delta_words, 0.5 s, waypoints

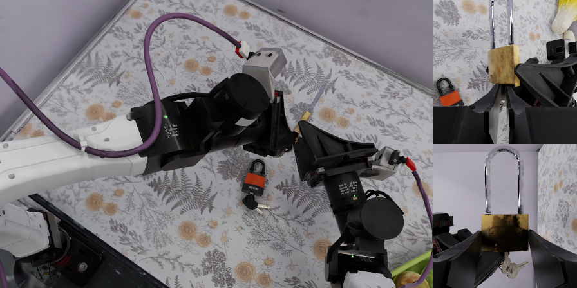R 153 566 227, -20 1 98, 1 100 -1, 57. L 121 553 219, 75 53 39, 66 -60 -46, 7. Camera 762, 0 94 34, 100 0 0

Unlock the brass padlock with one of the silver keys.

R right 2 tipaway 1 ccw 1 close 41 L left 1 down 8 away 3 tipnear 10 tipright 16 close 7
